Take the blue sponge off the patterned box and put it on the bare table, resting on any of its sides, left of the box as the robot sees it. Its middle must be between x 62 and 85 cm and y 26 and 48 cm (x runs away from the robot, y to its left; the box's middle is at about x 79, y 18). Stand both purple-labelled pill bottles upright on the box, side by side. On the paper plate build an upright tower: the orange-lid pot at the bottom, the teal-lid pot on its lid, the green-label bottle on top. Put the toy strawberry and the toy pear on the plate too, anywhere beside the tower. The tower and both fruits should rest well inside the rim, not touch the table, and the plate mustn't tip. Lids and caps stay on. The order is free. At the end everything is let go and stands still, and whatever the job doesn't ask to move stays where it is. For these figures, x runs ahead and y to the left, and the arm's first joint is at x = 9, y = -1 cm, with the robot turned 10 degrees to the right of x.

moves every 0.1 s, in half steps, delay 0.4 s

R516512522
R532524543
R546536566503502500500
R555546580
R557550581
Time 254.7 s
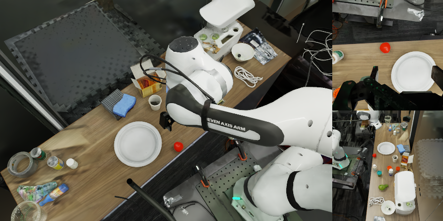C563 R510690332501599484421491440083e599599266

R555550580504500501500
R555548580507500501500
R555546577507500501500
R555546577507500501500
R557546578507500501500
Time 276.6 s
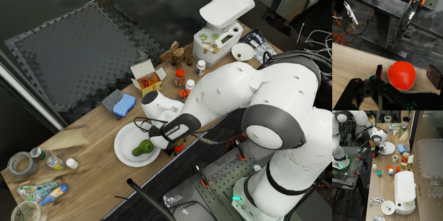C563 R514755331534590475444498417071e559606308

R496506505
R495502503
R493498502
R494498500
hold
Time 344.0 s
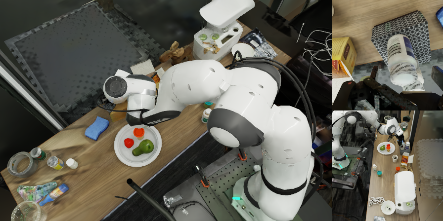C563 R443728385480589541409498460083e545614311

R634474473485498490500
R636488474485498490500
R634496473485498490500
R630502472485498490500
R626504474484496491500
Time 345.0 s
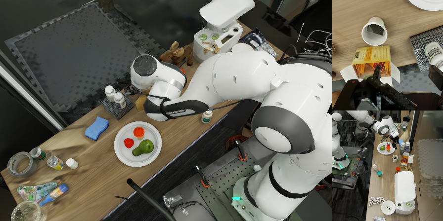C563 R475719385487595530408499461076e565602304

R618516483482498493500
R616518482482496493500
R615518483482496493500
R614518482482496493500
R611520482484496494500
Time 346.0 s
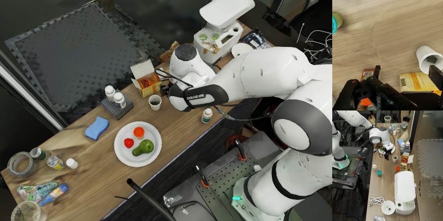C563 R512728388494599514407500462076e575599302

R601524484484496497500
R594524486486496498500
R584524485487496497500
R567522484489496498500
R556520485489496498500
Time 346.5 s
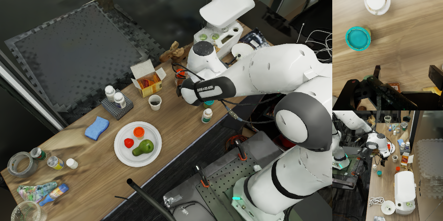C563 R531734389498600507407501463076e578599303

R546518484490498499500
R539516486490498499500
R527512484492498501500
R522512484493496502500
R520510483493496502500
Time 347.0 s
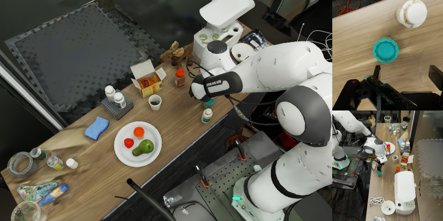C563 R543738390500600503407501463076e580599304

R522512484493496502500
R523512486493498502500
R523512488494498500500
R522512487
R515508486
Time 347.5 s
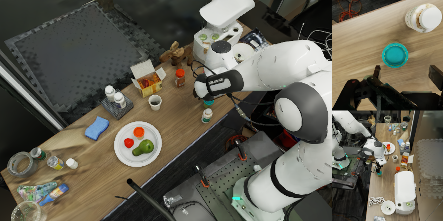C563 R547740391500600502407501463076e580600306

R510506488
R508504488
R506502487
R506502487
R506502487
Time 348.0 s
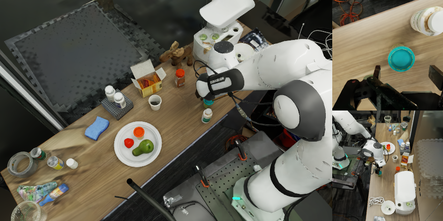C563 R550741391501600501407501463076e580600307

R505502488
R502500491
R498498493
R495496496
R495496496
R497494497
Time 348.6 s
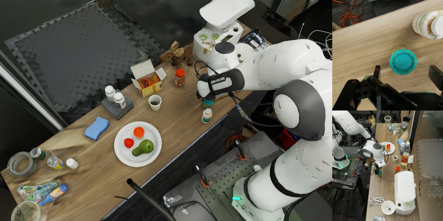C563 R551742390501600499408500462076e580600307

R500494497
R501496498
R501496498
hold
hold
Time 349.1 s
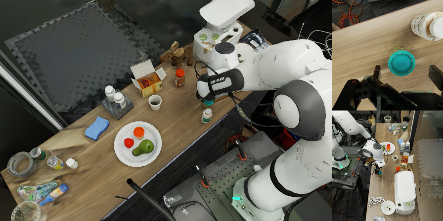C563 R550742389500600499408500462076e580600307

hold
hold
hold
R501518498
R501530498
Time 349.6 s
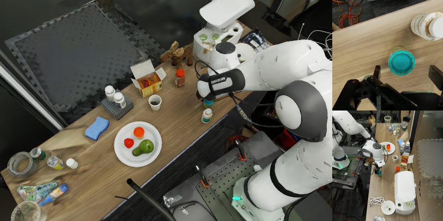C563 R550742389500600499408500462076e580600307

R502540501
R499544507
R498542511
R498540514
R498536514
R497536516
R497536516
R497536516
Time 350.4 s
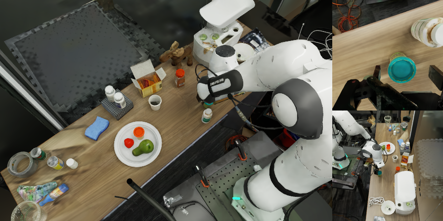C563 R551746387500600498407499462076e579601308

R497530516
R497524516
R497518516
R497516516
R498514514
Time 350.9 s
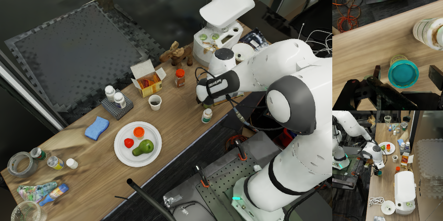C563 R551750387500600498407499462076e577602311

R498510511
R498506509
R498502506
hold
hold
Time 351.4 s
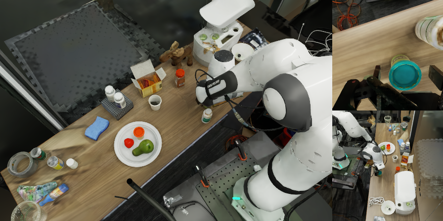C563 R551752388500600499408500462076e576603313

hold
hold
hold
hold
hold
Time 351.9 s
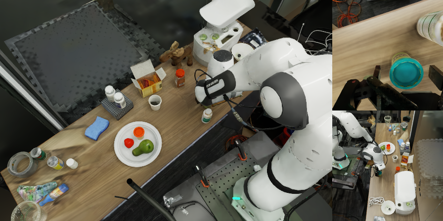C563 R550752389500600499408500462076e575603314

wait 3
R501496498499500502460
R501496498499500502460
R501496498499500502460
R500496497500500500460
R500496497500500500460
R500496497500500500460
R495484493500500500460
R489470491500500500460
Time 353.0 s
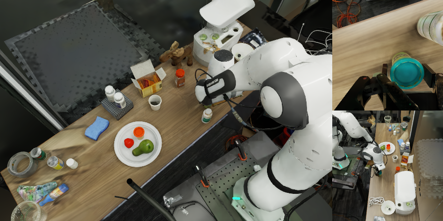C563 R551752389500600499408499462050e576603314

R476452485
R466438478
R450430470
R438426465
R431430461
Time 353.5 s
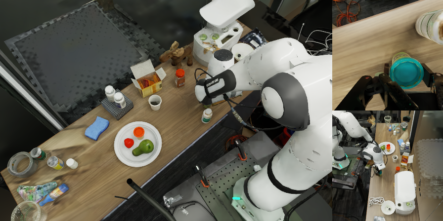C563 R549750389499600499408499461050e576602312

R429436460
R429442460
R429448460
R426452463
R425454464
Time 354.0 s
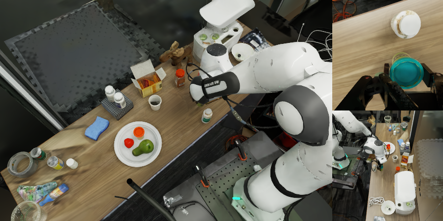C563 R537738384498600499408498461050e579599304

R422458465
R422460465
R422464465
R421466463
R418470463
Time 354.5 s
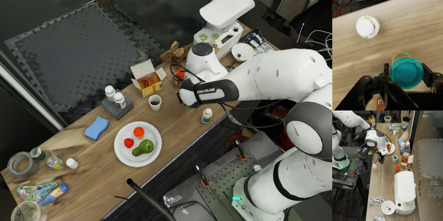C563 R523730376497600499408497461050e580598297

R418472463
R416476462
R415480464
R412486464
R409494464500502494490
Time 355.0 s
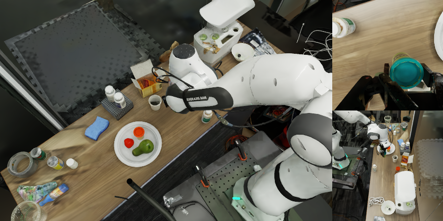C563 R507724369498600499408497460050e579597294

R409502464500502494490
R407508464500504494490
R407516467500504494490
R407522467500504494490
R408534468500504494490
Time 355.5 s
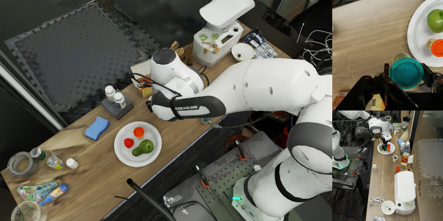C563 R492719360497600500409497460050e575598294

R414542471501504493490
R435538483501504493490
R447548491500504494490
R456550496
R462552499
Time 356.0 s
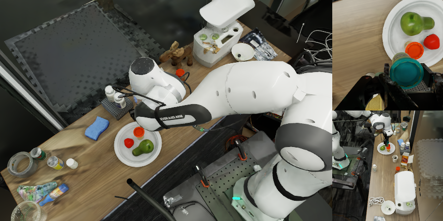C563 R477721351497600499408497460050e569600297

R463550500
R467546501
R473542503
R478538507
R481536507
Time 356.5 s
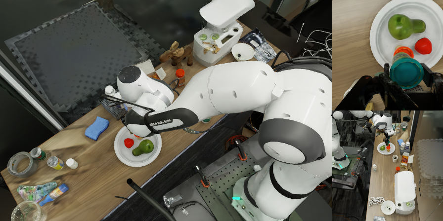C563 R471727348500600497408498460050e562602301

R482534508
R482534508
R483532507
R483526507
R483522507
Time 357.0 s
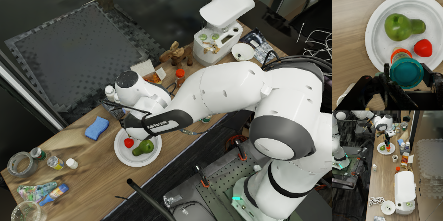C563 R469732348500600497408499460050e559604303

R485518508
R485516508
R485514508
R486514507
R488514505
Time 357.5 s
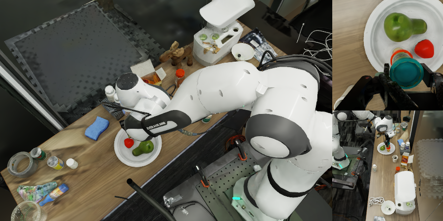C563 R469734348500600497408499460050e558605304

R490512505
R496508505
R499502504
hold
R503496500
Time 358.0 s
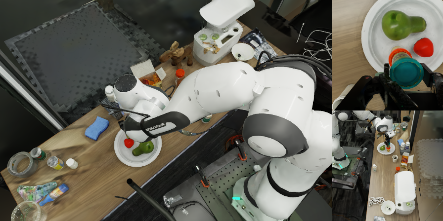C563 R467736348500600499408499461050e557605304

R501496498
R503496497
R503496497
R504496498
R504496498
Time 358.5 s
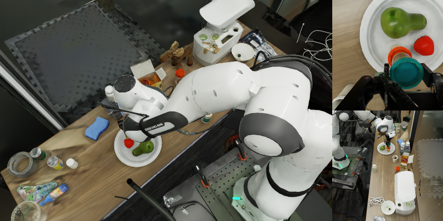C563 R467736349500600499408499462050e556606305

R504496498
R504496498
R503502500
R504508501
R504510501
R504510501
R503510500
R503510500
R503510500
R503510500
R500508500
R499506502
R499504502
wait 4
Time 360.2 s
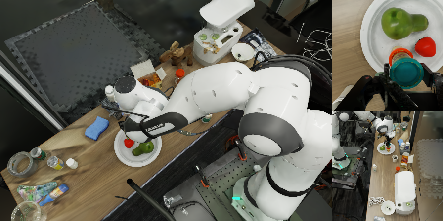C563 R467738349500600499408500462050e555606305

R499498502500498500533
R499498502500498500533
R499498502500500500533
R499498502500500500526
R500484500500500500517
R501468498500500500508
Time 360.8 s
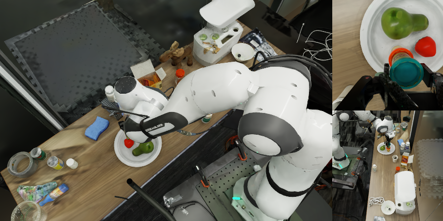C563 R467738349500600499408499461057e555606305

R511446499
R523428498
R550418501
R571418500
R594430502497500497486
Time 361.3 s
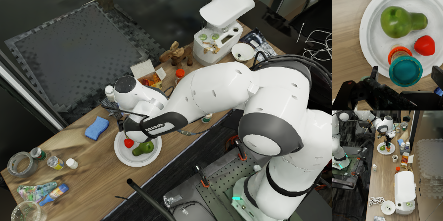C563 R466736349499600500408499461083e557605304

R608444501495500496486
R616460500494500498488
R616472500
R616480500
R616486500
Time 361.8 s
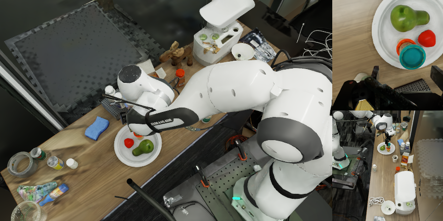C563 R475724353499600502408500461071e565601299

R613490500
R611494500
R608496501
R607500502
R602502504
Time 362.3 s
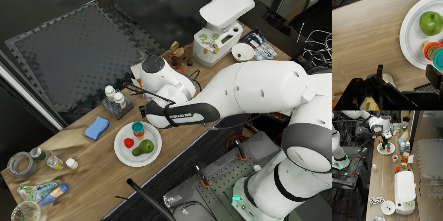C563 R494721358501600501408501462069e575598294

R600506507
R598508508
R597510510
R596512511
R596514511
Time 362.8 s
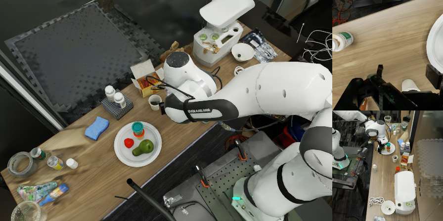C563 R513723362502600499408501462069e583597289

R595516513
R586516511
R569512509
R556508506
R546506505
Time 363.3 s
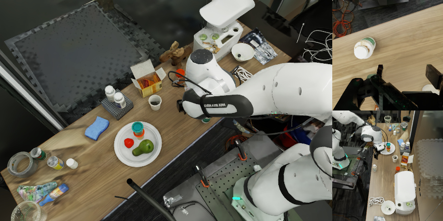C563 R530726366501600498407500462069e588596287

R540506503
R528502501
R526502501
R523502498
R524504500
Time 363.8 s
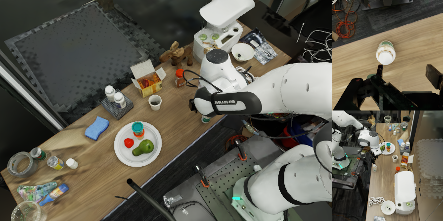C563 R540729368501600498407500462069e590596286

R524504500
R526504501
R524504502
R518502500
R513500500
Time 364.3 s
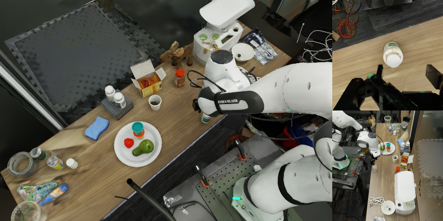C563 R544731369500600498407500462069e591596286

R508500499
R507498498
R507498498
R507498498
R507498498
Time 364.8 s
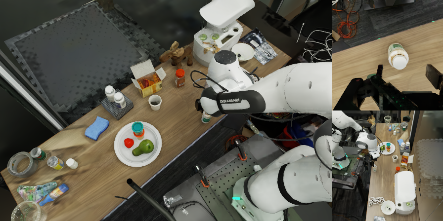C563 R546732369500600498408500462069e591596286

R505498497
R503496497
R501496498
hold
hold
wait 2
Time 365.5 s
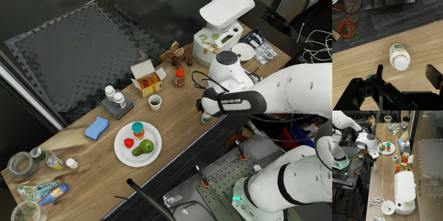C563 R547732369500600499408499461069e591596286

hold
R499530502
R500552503
R500556503
R499564504
R498560506
R496556507
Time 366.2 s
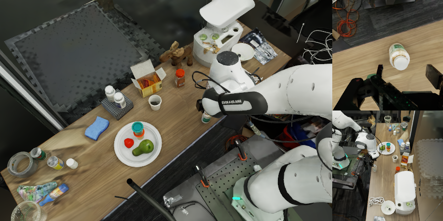C563 R547732369499600500408499461069e591596287

R496552507
R496542507
R495538506
R493532505
R493532505
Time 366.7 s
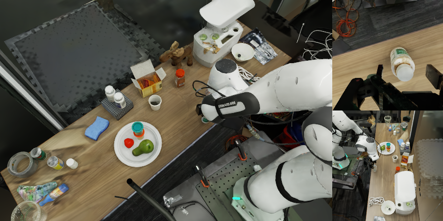C563 R547741369500600500408500461069e587597293

R493532505
R493532505
R493526505
R492520503
R492516503
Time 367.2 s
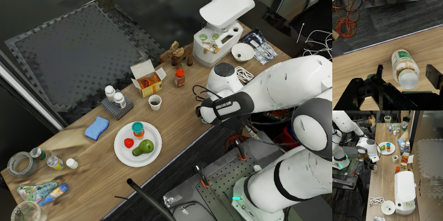C563 R548746369500600500408500461069e584597297

R492512503
R490512505
R492510503
R493510505
R493508505
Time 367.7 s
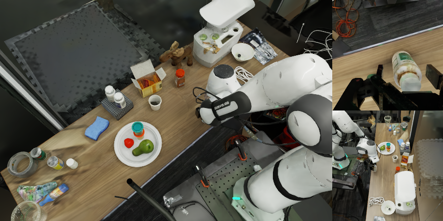C563 R548748369500600500408500461069e583598299

R492504506
R493502505
R496500502
hold
hold
